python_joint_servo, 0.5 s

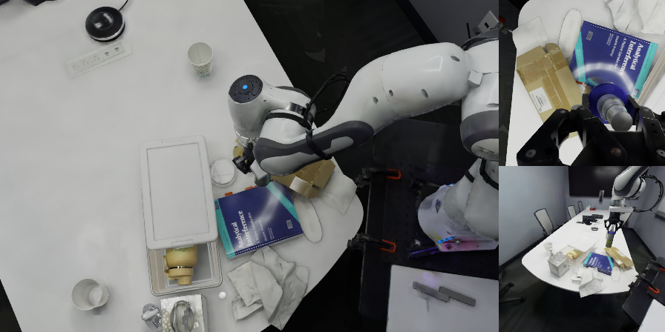R joints -20 13 14 -126 2 131 38, 509 -35 293, -15 13 -98, 74 68 -2, 50. Camera 486 355 1483, 5 -31 -95, -99 -15 0
arm.servo_j([-0.349, 0.228, 0.239, -2.202, 0.044, 2.279, 0.667])
arm.gripper.move(0.050)

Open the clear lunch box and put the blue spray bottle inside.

arm.servo_j([-0.261, 0.337, 0.279, -2.062, 0.056, 2.256, 0.795])
arm.gripper.move(0.010)
